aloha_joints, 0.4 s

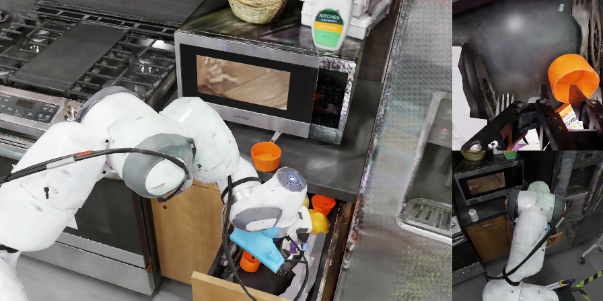R joints -30 45 3 -108 19 150 -33, 544 -255 -84, 5 19 -98, 20 96 20, 29. Camera -221 -540 981, 68 34 -65, 45 -89 0
[-0.528, 0.792, 0.048, -1.884, 0.323, 2.619, -0.581, 0.33]

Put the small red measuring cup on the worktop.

[-0.504, 0.828, 0.027, -1.872, 0.306, 2.629, -0.558, 0.33]
